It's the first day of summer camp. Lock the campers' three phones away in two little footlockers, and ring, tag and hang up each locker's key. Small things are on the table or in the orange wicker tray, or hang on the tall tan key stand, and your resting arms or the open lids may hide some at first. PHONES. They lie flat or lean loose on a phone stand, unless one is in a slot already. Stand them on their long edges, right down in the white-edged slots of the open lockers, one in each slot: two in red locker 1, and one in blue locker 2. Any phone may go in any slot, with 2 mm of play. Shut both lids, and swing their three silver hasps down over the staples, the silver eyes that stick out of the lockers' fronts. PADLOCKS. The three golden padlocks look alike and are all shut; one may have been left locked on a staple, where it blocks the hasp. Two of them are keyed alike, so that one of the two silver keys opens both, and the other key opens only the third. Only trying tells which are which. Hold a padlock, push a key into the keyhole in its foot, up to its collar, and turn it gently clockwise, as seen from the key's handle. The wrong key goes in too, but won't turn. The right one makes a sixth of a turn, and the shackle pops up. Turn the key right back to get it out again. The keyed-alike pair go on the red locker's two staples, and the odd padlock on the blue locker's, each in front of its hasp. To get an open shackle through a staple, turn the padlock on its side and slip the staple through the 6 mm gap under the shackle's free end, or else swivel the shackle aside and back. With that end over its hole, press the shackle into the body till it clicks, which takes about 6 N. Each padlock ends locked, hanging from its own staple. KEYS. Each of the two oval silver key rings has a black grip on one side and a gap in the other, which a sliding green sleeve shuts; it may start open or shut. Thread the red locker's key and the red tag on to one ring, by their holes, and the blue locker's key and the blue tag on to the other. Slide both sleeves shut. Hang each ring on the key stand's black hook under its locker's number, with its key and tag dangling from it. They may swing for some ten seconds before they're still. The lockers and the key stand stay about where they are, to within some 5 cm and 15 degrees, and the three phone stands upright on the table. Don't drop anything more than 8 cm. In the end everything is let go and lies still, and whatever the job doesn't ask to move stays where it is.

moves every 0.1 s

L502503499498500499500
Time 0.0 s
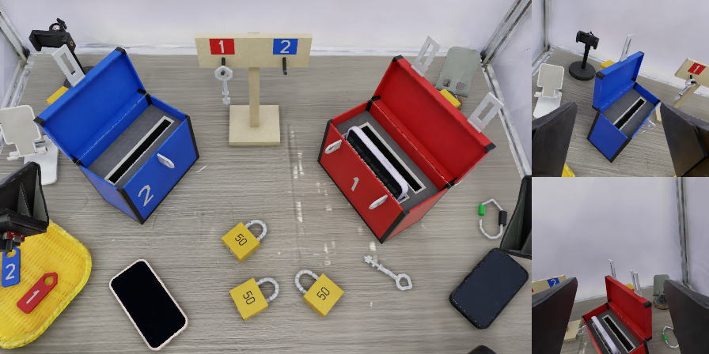C561 R577583295511456589598522499087 L422599308488490599594468508088

L503507497495499499500
L508515494489499497500
L510520491484497496500
L509523488479494494500
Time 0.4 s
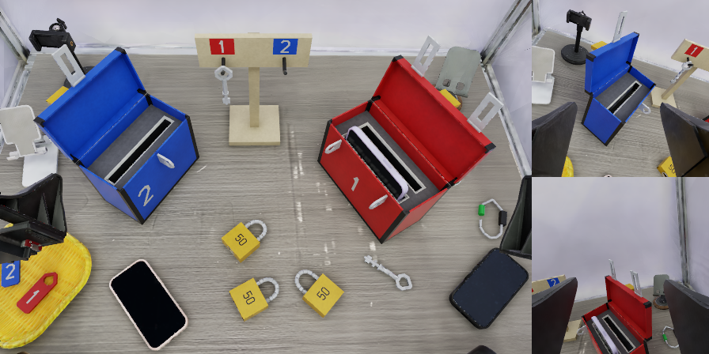C561 R577583295511456589598522499087 L428605306494501600594467506088

L505526486476491494500
L500531485474488494500
L499535484473486494500
L500536482473486494500
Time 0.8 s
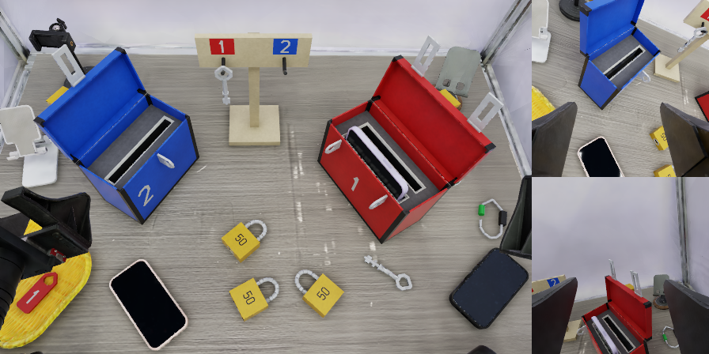C561 R577583295511456589598522499087 L433612303493523597593465515088

L502536481474488494500
L504535481474489494500
L503534480475489493500
L507532480475491492500
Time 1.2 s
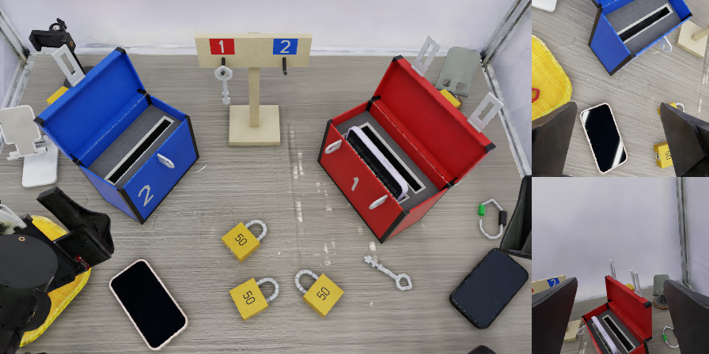C561 R577583295511456589598522499087 L437622299487549586589468532088

L511532479474493491500
L514531478473494491500
L516530479473495491500
L517530479473494491500
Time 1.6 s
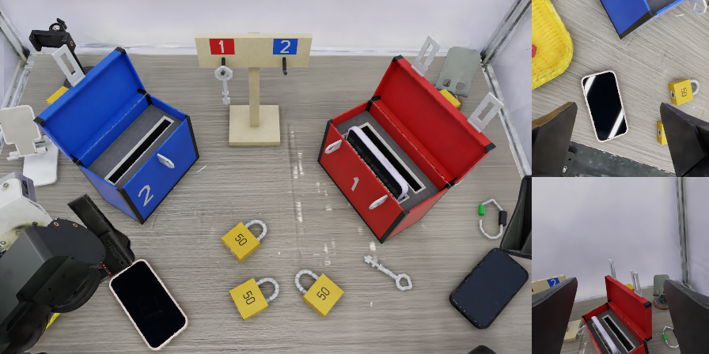C561 R577583295511456589598522499087 L441633294486570570586473543088

L517529479473494490500
L518528479473495490500
L519527479473495490500
L520527479473496490500
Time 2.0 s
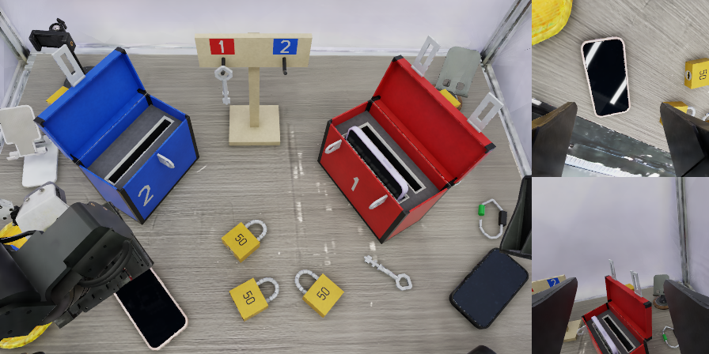C561 R577583295511456589598522499087 L447644289489588546581482555088

L520528478473496491500
L520529478473496491500
L520531478473496491500
L519530480475496491500
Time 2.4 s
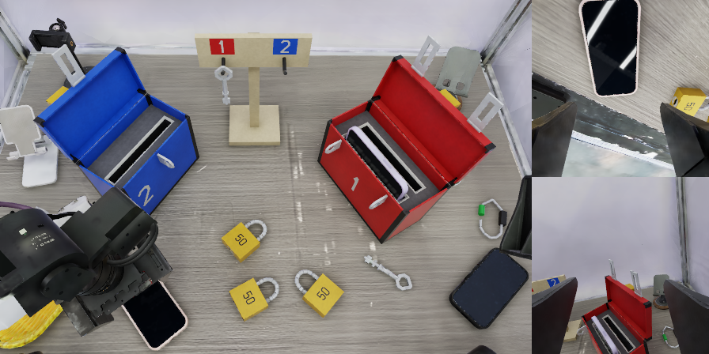C561 R577583295511456589598522499087 L452653283493598520579493561088

L517527483479496492500
L514521487484497493500
L510517491490498494500
L506514494493498495500
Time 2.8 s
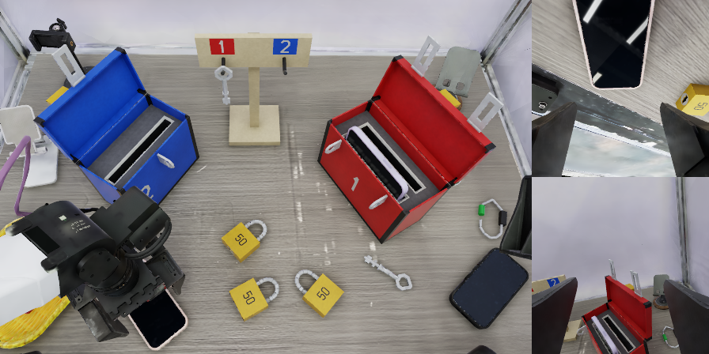C561 R577583295511456589598522499087 L456660280498600504577499564088

L503513496495498497500
L502512497496498498500
L501511497497499499500
L500507497
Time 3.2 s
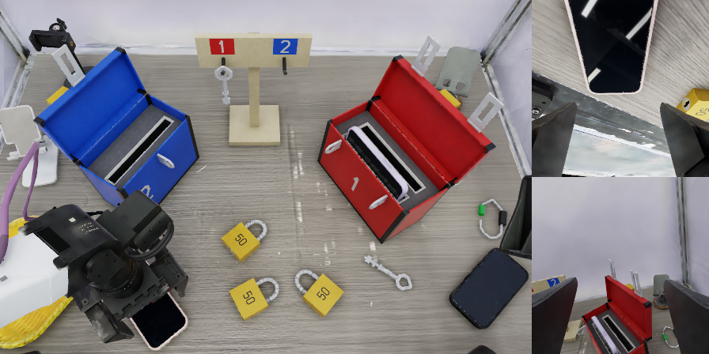C561 R577583295511456589598522499087 L457664280500600502577499564088

L499507497
L499508497
L498510496
L498507496
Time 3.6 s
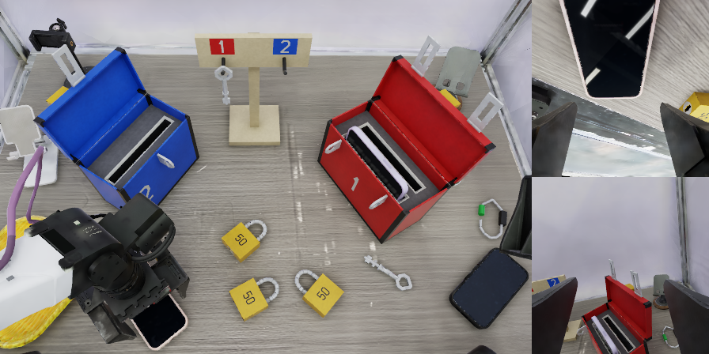C561 R577583295511456589598522499087 L457666280500600502577499564088

L498504497
L498501497
L498501496
L497501496
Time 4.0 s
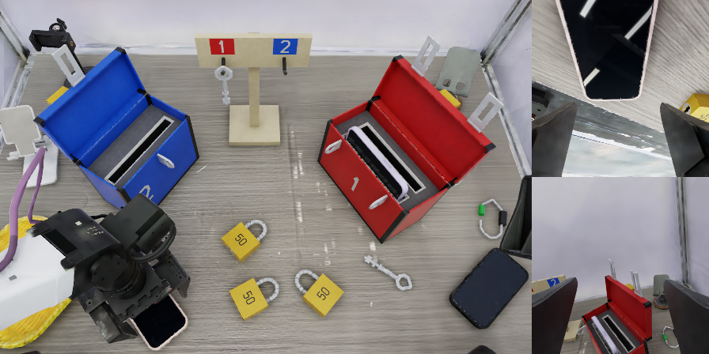C561 R577583295511456589598522499087 L457666280500600503577498564088

L497501496497499501500
L497501496
L497501496
L497500496
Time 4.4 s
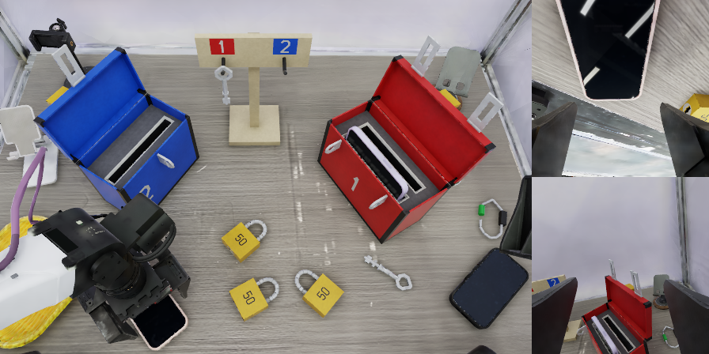C561 R577583295511456589598522499087 L457667280501600502576499565088

L498500497
L498500498
L498500498
hold
hold
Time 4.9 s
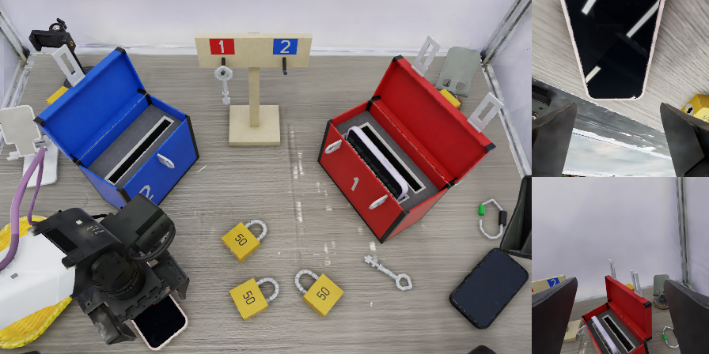C561 R577583295511456589598522499087 L457667280500600501576500565088

hold
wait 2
L500505500
L500510500
L500514501
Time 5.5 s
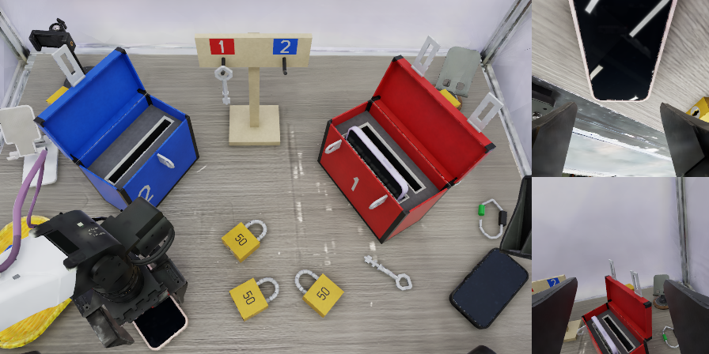C561 R577583295511456589598522499087 L456668278499600499576502565088

L502515503
L504514507503500498500
L505512508503500497500
L505511508503500497500
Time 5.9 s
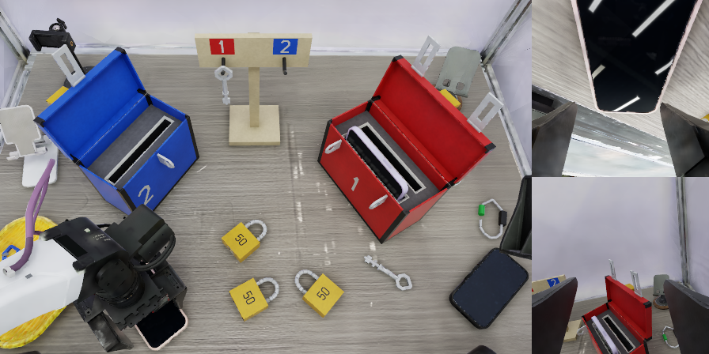C561 R577583295511456589598522499087 L455673277498600497576504565088

L505510508503500497500
L505510507503501497500
L505509507503501498500
L505508507503501498500
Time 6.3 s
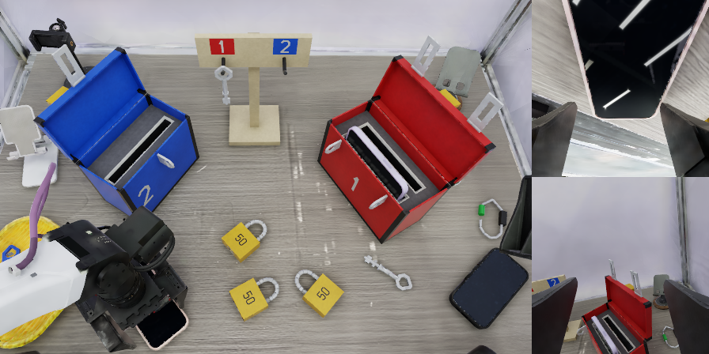C561 R577583295511456589598522499087 L455674277499600497575503566088

L505508506503501498500
L505507506503502498500
L505507506503502498500
L504507506503502499500
L504507506503501499500
L505507506503501499500
L504507506503502498500
L504507506503502499500
L505507506504501499500
L506507507504501500500
L506507507504501500500
L505507507504501500500
L505507507504500500500
L505507507504501500500
L505507507504501500500
L505507507504501500500
L505507507504501500500
L505507507504501500500
L505507507504501500500
L505507507504501500500
L505507507504501500500
L505507507504501500500
L505507507504501500500
L505507507504501500500
L505507507504501500500
L505507507504501500500
L505507507504501500500
L505507507504501500500
L505507507504501500500
L505507507504501500500
L505507507504502500500
L505507507504501500500
L505507507504501500500
L505507507504501500460
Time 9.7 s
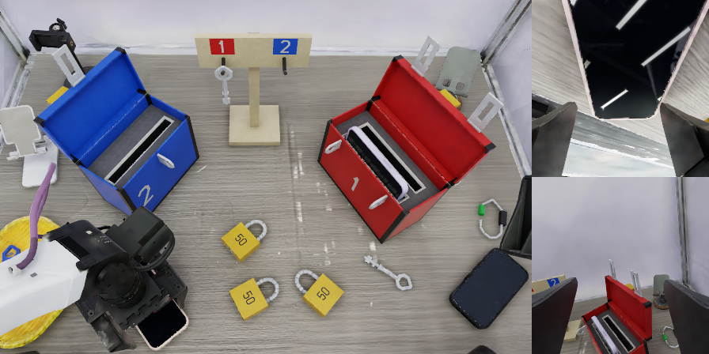C561 R577583295511456589598522499087 L455674277499600497575503567087

L505507507504502500460
L503507505504502501460
L501504505504501501460
L499504504503502502460
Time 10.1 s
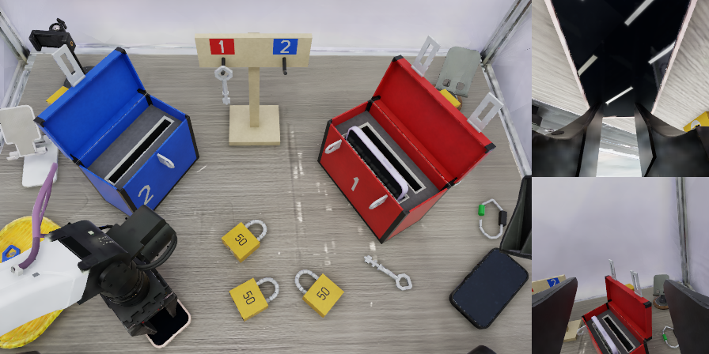C561 R577583295511456589598522499087 L457675279502600499574499567022

L497504502502502503468
L496504502502502503488
L495504500502502504500
L494504500502502504500
L495504500502502504500
L494504500502502504500
L495504500502502504500
L494504500501502504500
L494504500501502504500
L494504500501502504500
L495504500501501504500
L495504501501501504500
L495504500501502504500
L495501500502502504530
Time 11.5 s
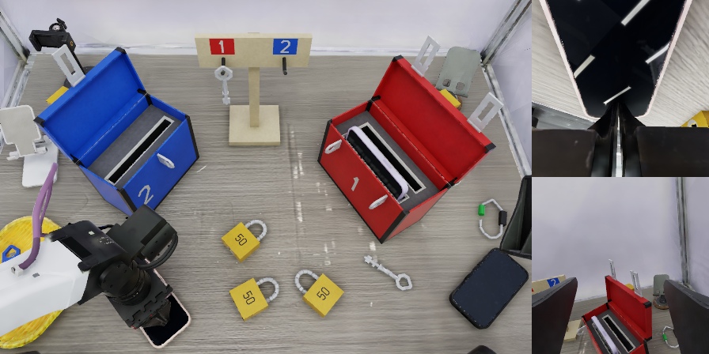C561 R577583295511456589598522499087 L458675279503600500574498567002

L494499500502502504530
L495492501502502504526
L503487507504502500500
L504482508505502500540
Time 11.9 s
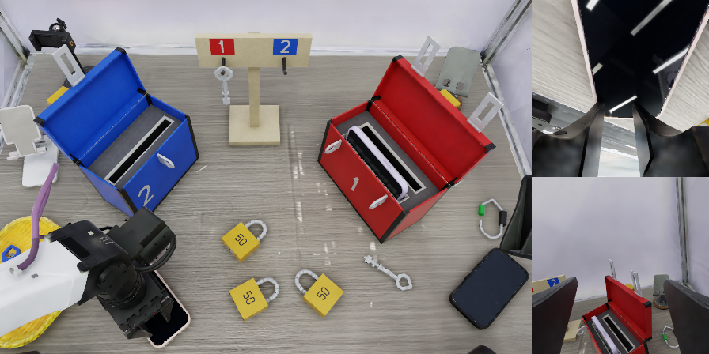C561 R577583295511456589598522499087 L455674277498600497575503566035

L505478509505502499540
L505480508505502498540
L505484506504501498520
L504489505503501499515
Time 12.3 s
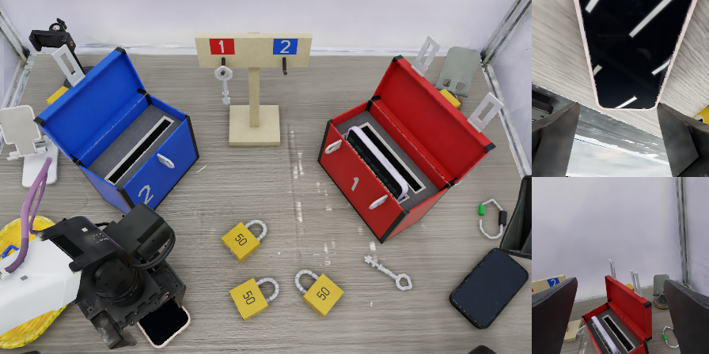C561 R577583295511456589598522499087 L456671278498600499575502566081

L505491506503501499506
L506493507504501498500
L506495508504501498500
L506499507503501498500
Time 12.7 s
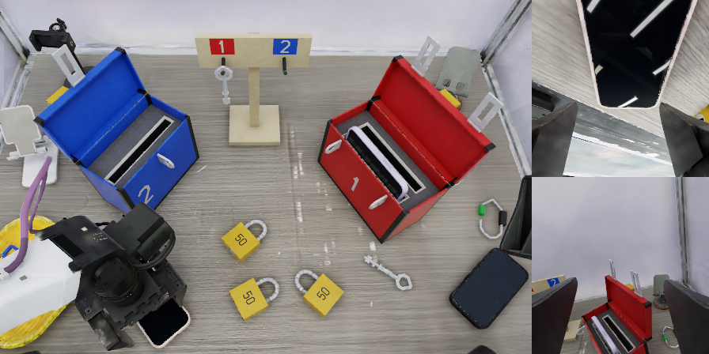C561 R577583295511456589598522499087 L455670278498600499575503566086

L506502507503501498500
L506504507503501498500
L505506506503501499500
L504507505
L503507504
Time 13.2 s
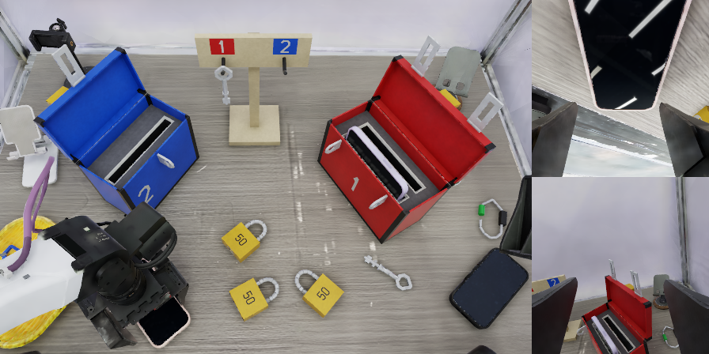C561 R577583295511456589598522499087 L456671278498600499575502566086

L503506503
L503504503
L503503503
L502503503
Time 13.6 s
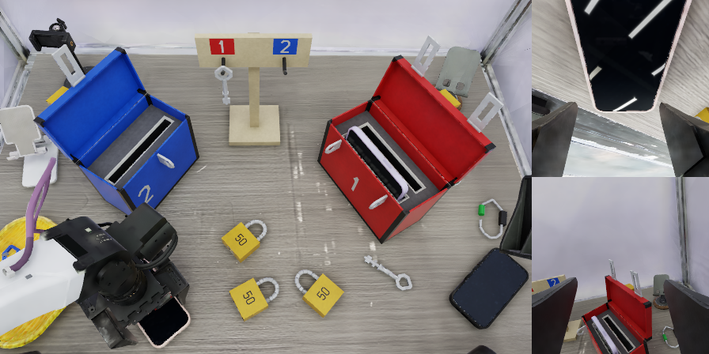C561 R577583295511456589598522499087 L456672279498600500575501566086

L502503503
L502503502
L501502501
hold
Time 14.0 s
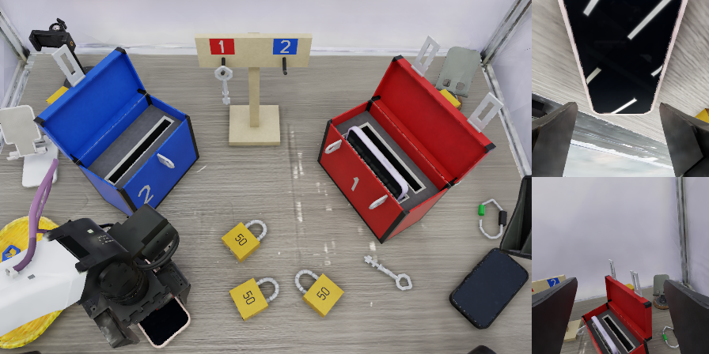C561 R577583295511456589598522499087 L457672279499600501576500565086

hold
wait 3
L501501501
L501502502499499499500
L502503503
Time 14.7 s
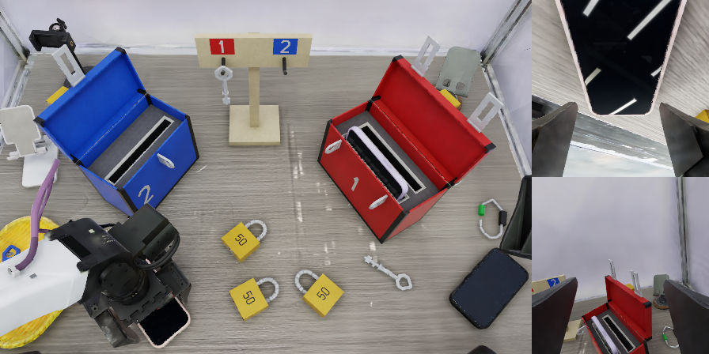C561 R577583295511456589598522499087 L457673279499600501576500565086

L503503503499498499500
L504502502
L503500502
L503499501
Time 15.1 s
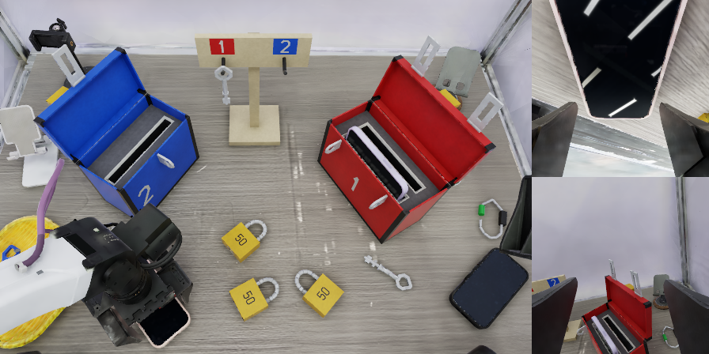C561 R577583295511456589598522499087 L457674280498600500575501566086

L503499501
L503499501
L502499501
L502499501
L502499501
L502499501
L502499501
L501498501
L501498501
L501498501
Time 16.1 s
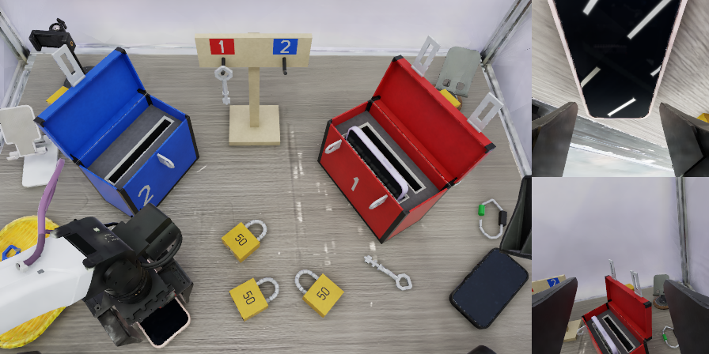C561 R577583295511456589598522499087 L457674280499600500575501566086

L501499501
L500499501
hold
L500499501
L501499501
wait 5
L500501500
L500502500
L500504500
L500505500500499499500
L499506500
L498508498
L497508497
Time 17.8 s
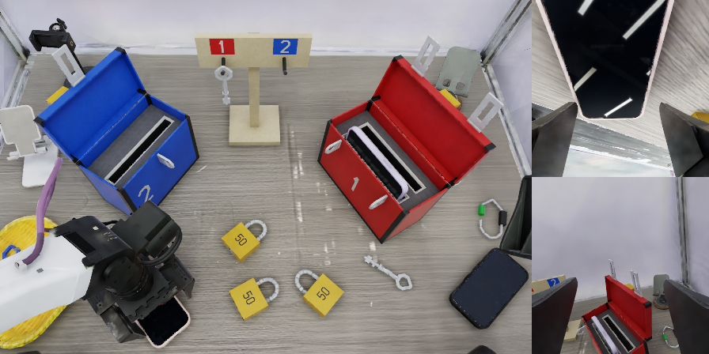C561 R577583295511456589598522499087 L458674281501600502574498567086

L496508495
L496507494
L495507494497500502500
L495507494497500502500
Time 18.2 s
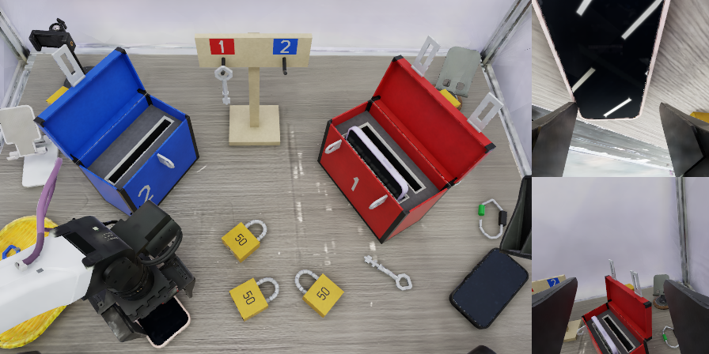C561 R577583295511456589598522499087 L459674282501600502574498567086

L495507494497500502500
L495506494
L496505495
L496504496
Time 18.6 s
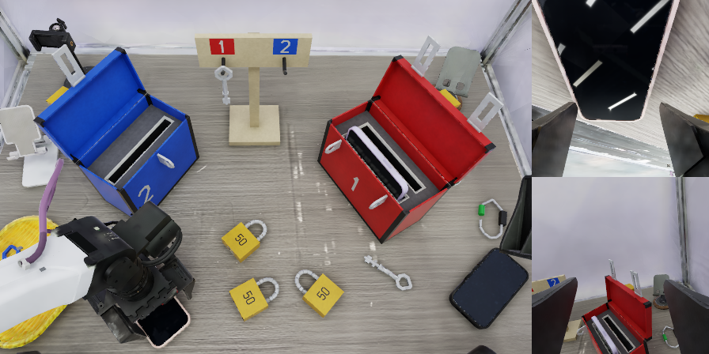C561 R577583295511456589598522499087 L458675281501600501574498567086

L497504496
L497504496
L496502495
L496500494
L495499494
L495498494
L495499494
L496501495
L497501497
hold
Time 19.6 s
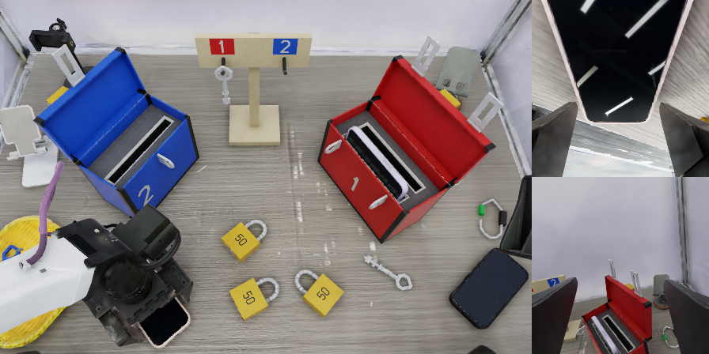C561 R577583295511456589598522499087 L457676280500600500574500567086

hold
hold
hold
hold
L500499500
L500500501
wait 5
L499501501
L499500501
hold
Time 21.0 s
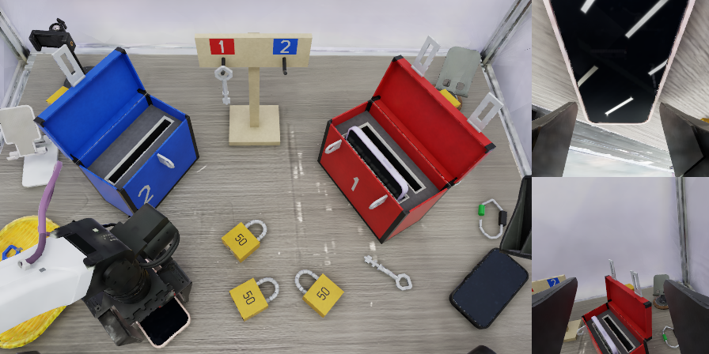C561 R577583295511456589598522499087 L457676280500600500574500567086

hold
hold
L501500500
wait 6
L501501500
L501501500500500500460
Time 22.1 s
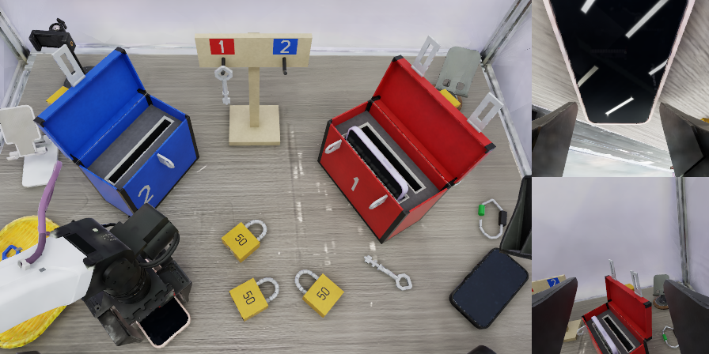C561 R577583295511456589598522499087 L457676280500600500574500567081

L501501500500500500460
L500501500500500500460
L500501500500499500460
L500501500500499500460
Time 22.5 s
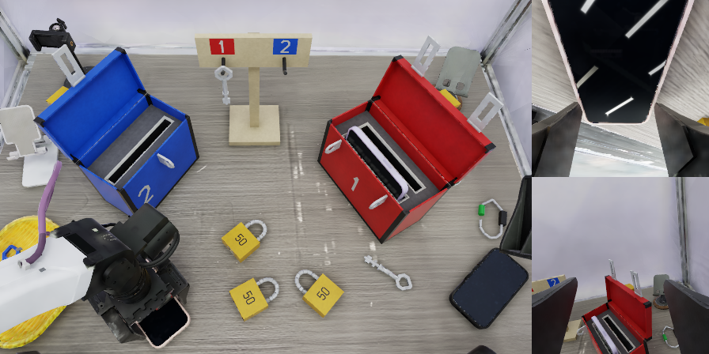C561 R577583295511456589598522499087 L457676280500600500574500567075

L500501500500500500460
hold
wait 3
L500503500500500500514
L500505500500500500506
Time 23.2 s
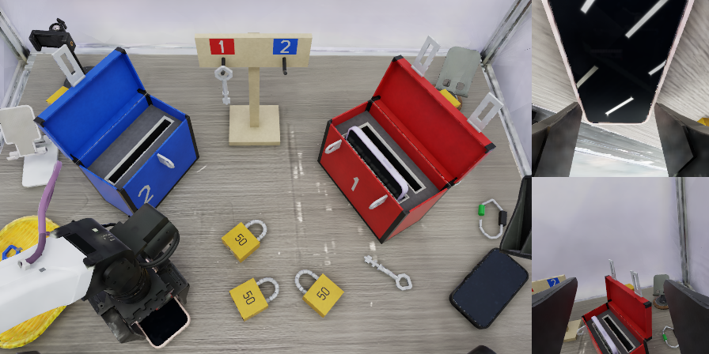C561 R577583295511456589598522499087 L457676280500600500574500567079

L500505500500500500506
L500503501
L501500502
L501499502
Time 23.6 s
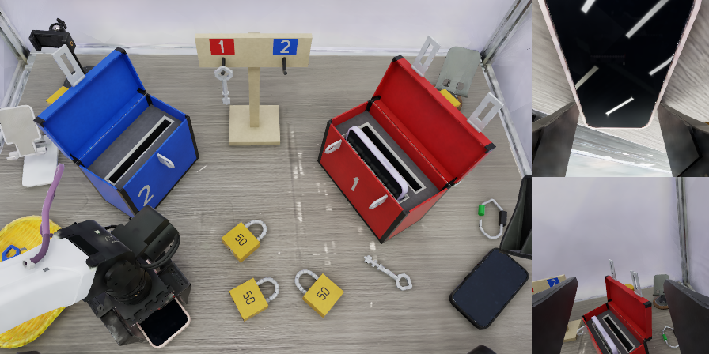C561 R577583295511456589598522499087 L457677280500600500574500567082

hold
hold
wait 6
L501499500500500500460
L500499500500500500460
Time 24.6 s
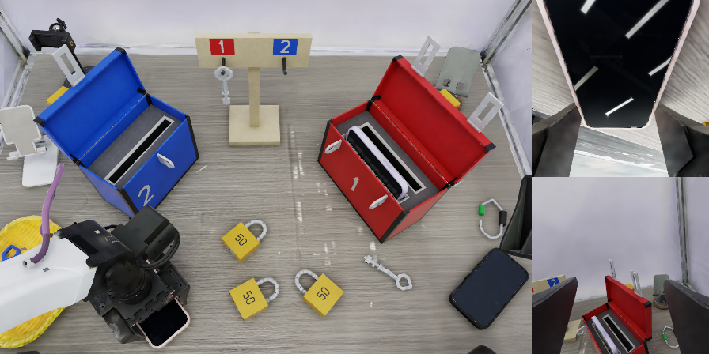C561 R577583295511456589598522499087 L457677280500600500574500567075

L500499501500500500460
L500499501500500500460
L501499501500500500460
hold
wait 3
